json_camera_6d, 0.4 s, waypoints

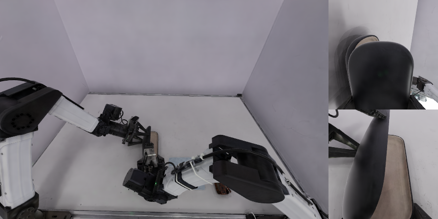R -57 220 634, -10 -27 96, 99 -9 8, 58. L -95 132 670, 88 33 33, 47 -68 -57, 58. Camera 594, 2 -76 -65
{"right": {"position": [-0.057, 0.220, 0.634], "rotation": [-0.062, -0.960, -0.272, 0.993, -0.086, 0.078], "gripper": 0.058}, "left": {"position": [-0.095, 0.132, 0.670], "rotation": [-0.033, -0.655, 0.755, 0.468, -0.678, -0.567], "gripper": 0.058}}

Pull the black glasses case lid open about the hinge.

{"right": {"position": [-0.058, 0.221, 0.634], "rotation": [-0.049, -0.962, -0.269, 0.993, -0.075, 0.087], "gripper": 0.051}, "left": {"position": [-0.097, 0.130, 0.665], "rotation": [-0.029, -0.644, 0.765, 0.291, -0.737, -0.610], "gripper": 0.053}}
